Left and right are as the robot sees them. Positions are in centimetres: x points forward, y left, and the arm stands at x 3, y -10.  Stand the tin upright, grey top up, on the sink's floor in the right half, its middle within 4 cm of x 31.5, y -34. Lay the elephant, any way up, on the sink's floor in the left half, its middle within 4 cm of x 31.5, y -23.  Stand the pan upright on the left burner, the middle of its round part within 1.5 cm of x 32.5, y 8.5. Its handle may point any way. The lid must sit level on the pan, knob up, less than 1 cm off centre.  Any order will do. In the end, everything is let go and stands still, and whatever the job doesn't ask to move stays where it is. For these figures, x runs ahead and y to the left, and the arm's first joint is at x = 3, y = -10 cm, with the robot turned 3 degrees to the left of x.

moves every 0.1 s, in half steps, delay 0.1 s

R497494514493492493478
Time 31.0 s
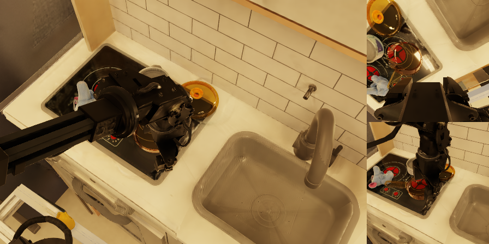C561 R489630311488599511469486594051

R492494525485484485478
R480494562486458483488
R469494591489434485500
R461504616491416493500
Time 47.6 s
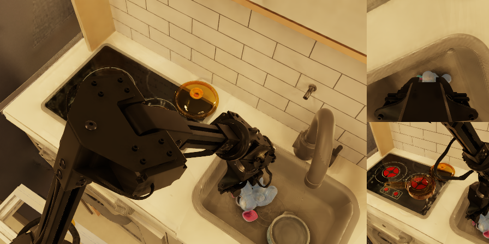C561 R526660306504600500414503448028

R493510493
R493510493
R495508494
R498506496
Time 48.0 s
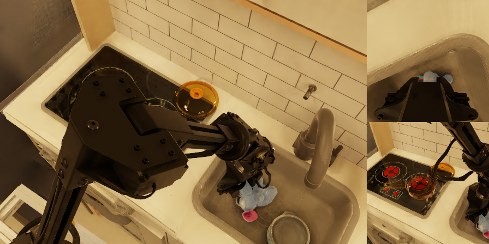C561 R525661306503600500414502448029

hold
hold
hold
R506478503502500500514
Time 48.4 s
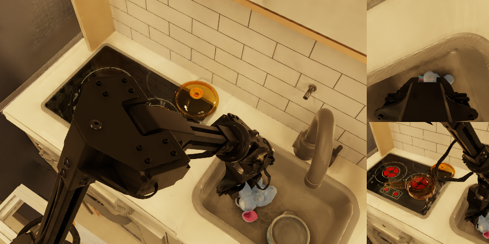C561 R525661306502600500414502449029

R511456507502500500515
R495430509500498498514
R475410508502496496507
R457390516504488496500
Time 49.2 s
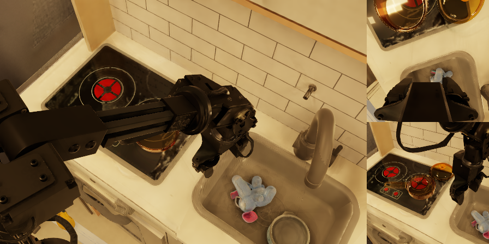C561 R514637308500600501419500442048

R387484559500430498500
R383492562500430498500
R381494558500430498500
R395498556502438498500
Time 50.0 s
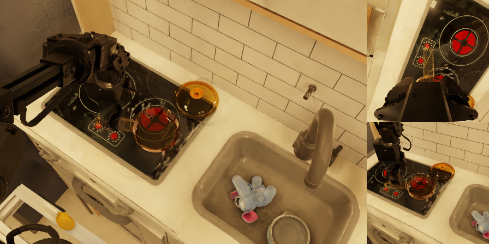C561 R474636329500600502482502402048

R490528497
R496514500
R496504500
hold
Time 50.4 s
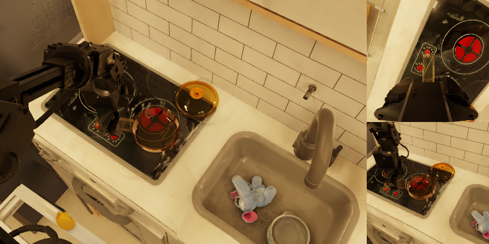C561 R472640329500600502485502401048

hold
R496500500
R496500500
hold
hold
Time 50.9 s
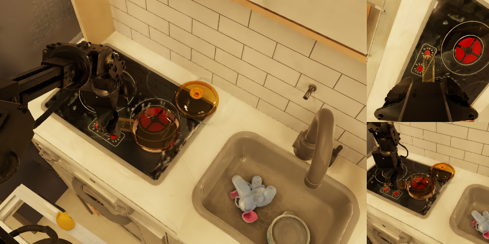C561 R472640329501600502485502401048

hold
hold
R500508500
R500516502
R500526500
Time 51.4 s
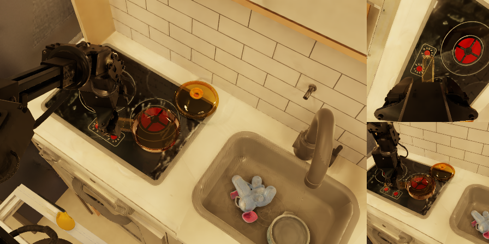C561 R472641330501600502486503401048

R498530498
R500528498
R500522498
R498512498500500500460
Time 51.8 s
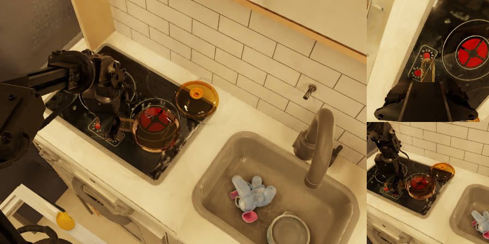C561 R472646330501600502486502401048

R500506498500500500460
R500502498498500502466
R500500500500500502479
R500502500500502500479
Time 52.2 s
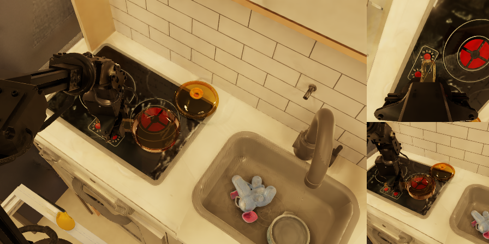C561 R472647330502600502486503401022

R500500500500502500479
R500476504
R501450510
R507444509
R513448511506500499490
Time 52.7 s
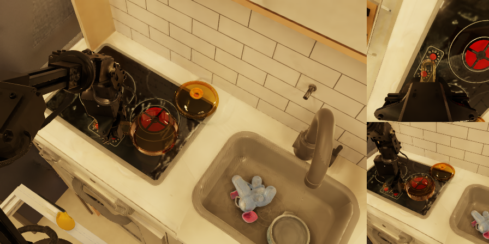C561 R471645328500600497486497401022

R509468507
R507484507
R507490505
R505490506
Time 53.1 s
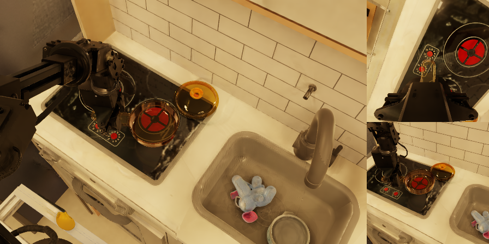C561 R471640329500600498487498401022

R505490506
R504490504
R504492504
R504496502
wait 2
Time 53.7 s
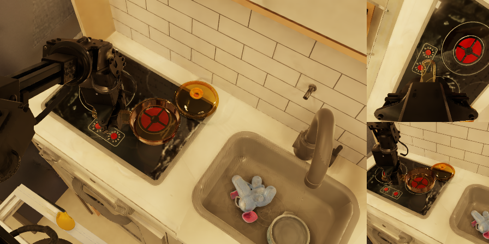C561 R472639329500600499486499401022

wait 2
R487504509
R474510519
R455510536
R437508550
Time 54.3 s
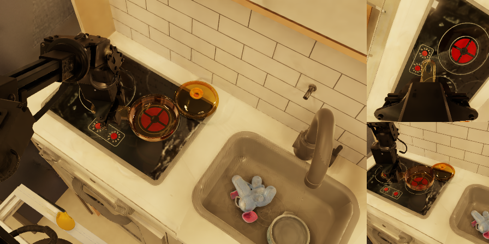C561 R471639331501600501485501401022

R420512564
R413514573
R418524564
R429534553
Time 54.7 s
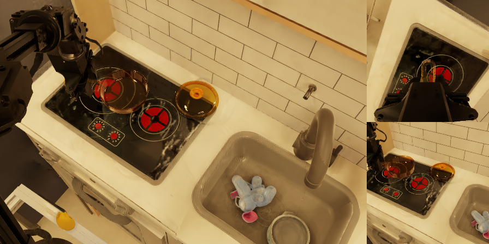C561 R456639346500600503485503401022

R449540537
R462540526
R478538506
R489540491
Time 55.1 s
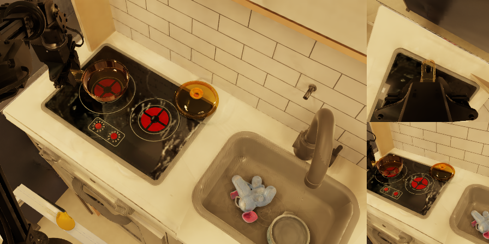C561 R448644354500600502486502401022

R491528491
R493518491
R493512493
R493512493
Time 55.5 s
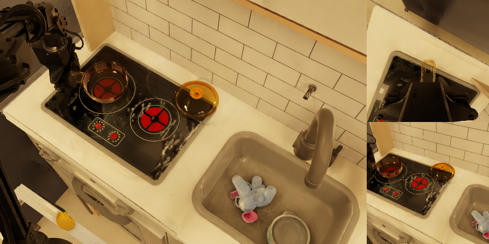C561 R447646355500600503486503401022

R493512493
R493512493
R493510495
R496504498
hold
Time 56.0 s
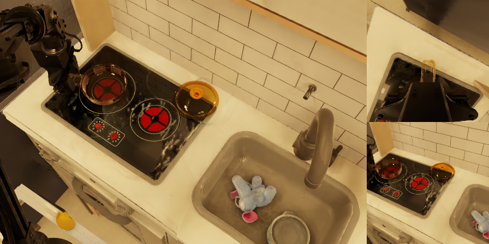C561 R447647354500600502486502401022

R500504498
hold
R500500498500500500515
R500502498500500500515
R500502498500500500512
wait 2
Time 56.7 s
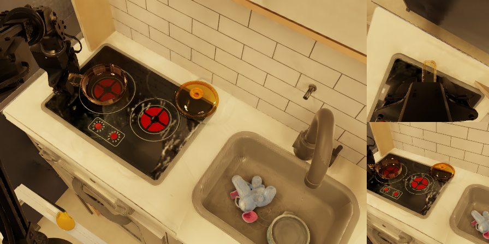C561 R446647354500600502486502401036

hold
hold
R507474507500502500513
R513448513500502500513
R539432506502516500505
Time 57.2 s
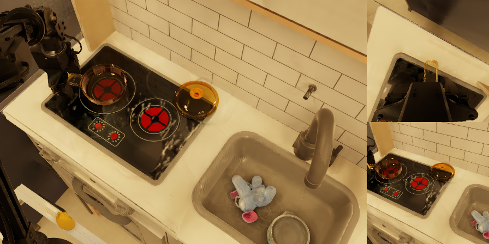C561 R447647353500600499486499401044

R561422504504528500500
R602430490506554499500
R629446479506572497500
R641470480504584498500
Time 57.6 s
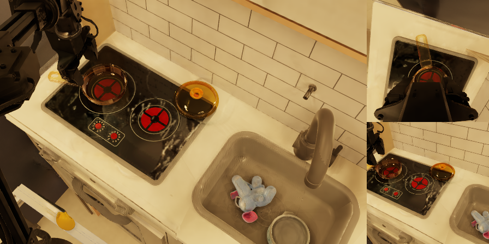C561 R456636352500600499467499406048

R641492482502594500500
R637498483500590500500
R633498483500584500500
R623500484500564500500
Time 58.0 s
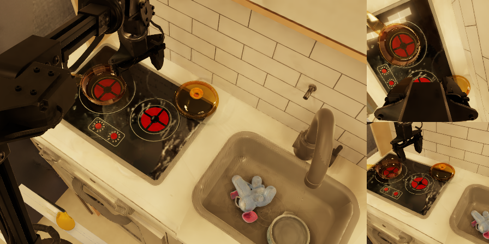C561 R485632348500600501413501450048

R613506485500548500500
R583518490500534500500
R562530492500522500500
R529536489500510500500
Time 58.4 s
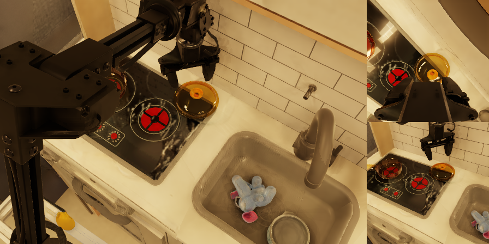C561 R504635345500600501402500478048

R509534487
R503516492
R503506492
R506500497
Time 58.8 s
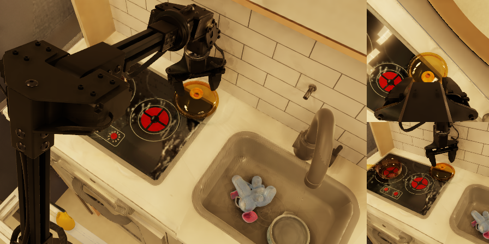C561 R506640345501600501402501481048

R504500498
R506500497
R506500497
R504500498
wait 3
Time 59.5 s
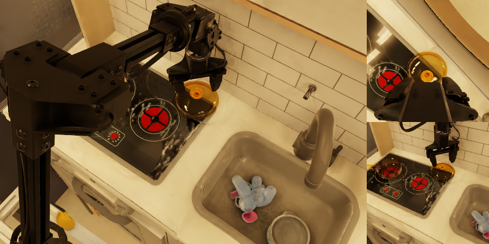C561 R506640344501600501402501481048

hold
R500512500
R502522500
R500530498
R498530498
R498518496498500500460
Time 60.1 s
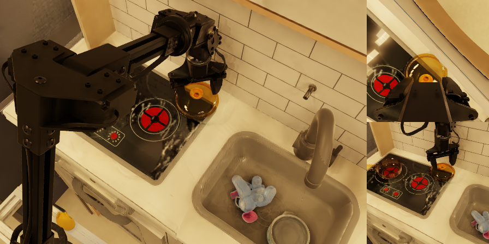C561 R507644345502600502402502482048

R498506498498500500460
R498500500500500500467
R498502500500500502477
R500500500500500500477
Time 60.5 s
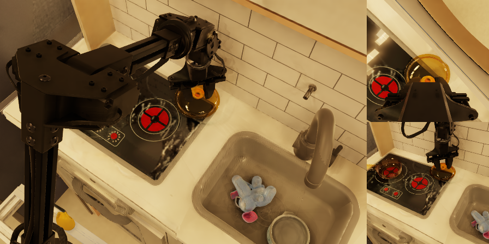C561 R506645345501600501402502482023

R500500500500500500477
R500472504
R505444508
R505442506
R505448508
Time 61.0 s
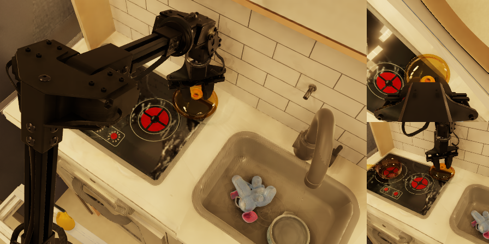C561 R506643344499600497402498481023

R503464506
R503480506
R502488502
R502488502
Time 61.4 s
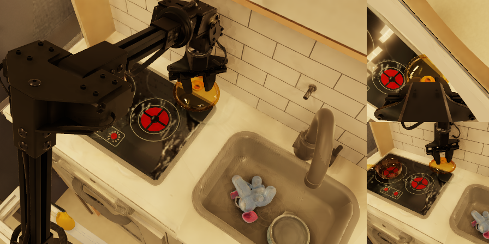C561 R506638344499600498402499481023

R502488502
R502490502
R502494502
hold
hold
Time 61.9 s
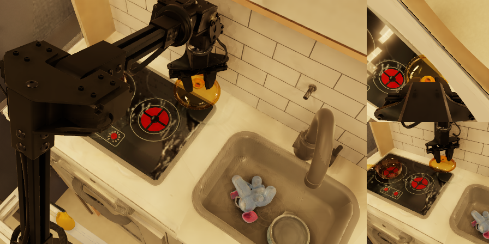C561 R506637344500600499402499481023

hold
R480496502
R464492501
R434476506
R407466511
R379472518498494500490
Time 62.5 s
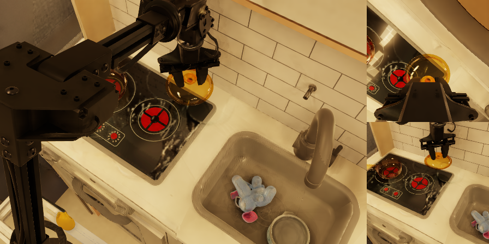C561 R500633345500600501401500486023

R365486521500494500490
R371508519498492500490
R383526517498492500490
R409536513498494500490
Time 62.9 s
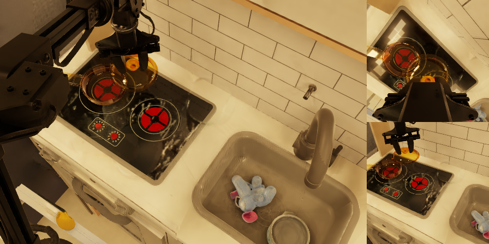C561 R476630350499600501401500485023

R427540509
R456540502
R480542496
R491530493
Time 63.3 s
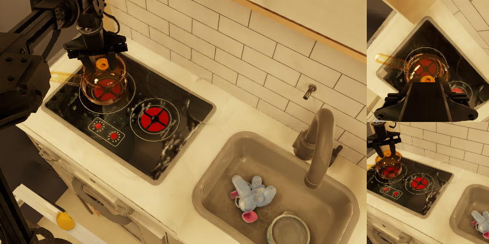C561 R464634352500600503401500483023

R495518494
R494512497
R494512497
R496512496
R496512496
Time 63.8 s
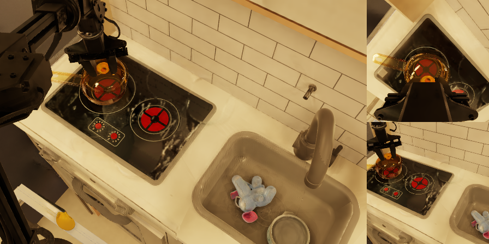C561 R464636352500600502401500483023

R496508498
R496506500
R496504498
hold
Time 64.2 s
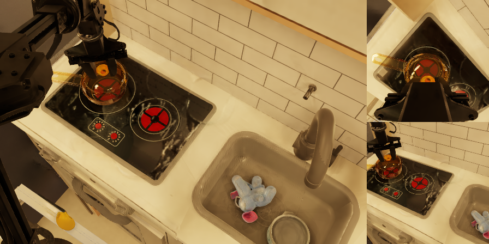C561 R464637352500600501401500483023

hold
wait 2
R498506498
R492510499
R494512497
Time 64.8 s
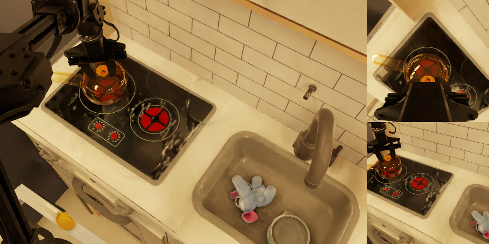C561 R464637352500600502401500483023

R496512498
R498508498
hold
hold
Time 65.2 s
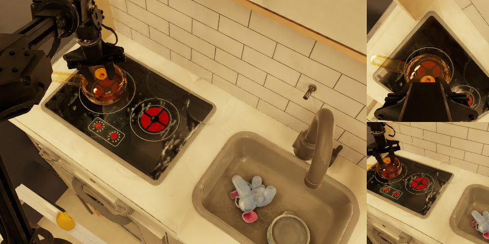C561 R463639351500600502401500483023

hold
R500500500500500500514
R500502498500500500514
R500500500500500500511
hold
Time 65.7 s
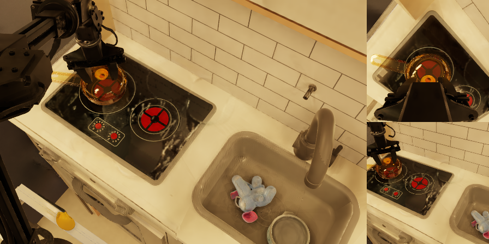C561 R463640351500600502401500483035

hold
hold
hold
R506474503500500500514
R513450507500500500514
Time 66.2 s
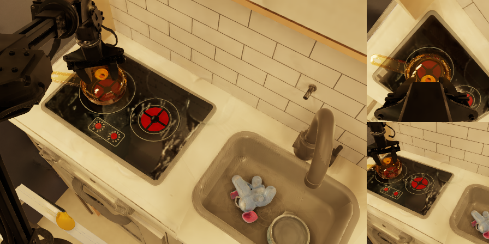C561 R463640351500600500401500483039

R526442481502500500508
R542442458
R569450429
R592468409
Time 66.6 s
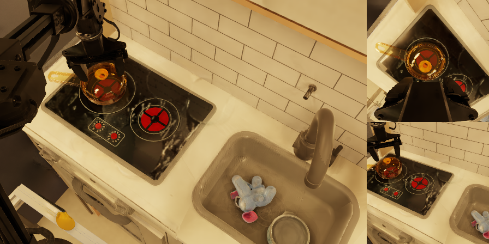C561 R467631345499600499402499481050

R597480404
R593486405504506498500
R578490418
R566488431
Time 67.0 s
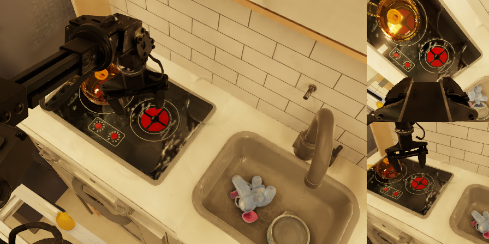C561 R484629327499600499402499481050

R546490455
R531492471
R517494484
R509494491
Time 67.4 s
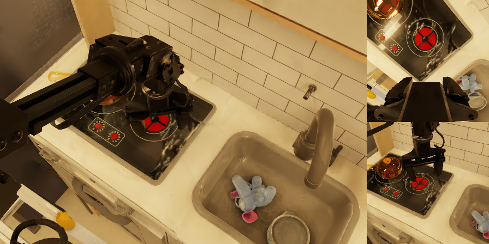C561 R491628319499600499402499482050

R506496495
R506494497
R506496497
R506494497
R504496498
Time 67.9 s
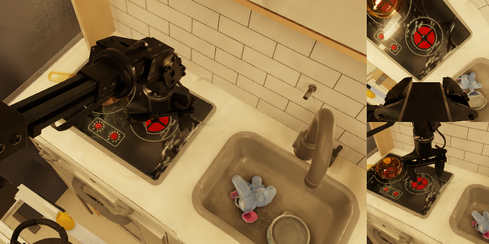C561 R492628318499600499402499483050

hold
hold
hold
hold
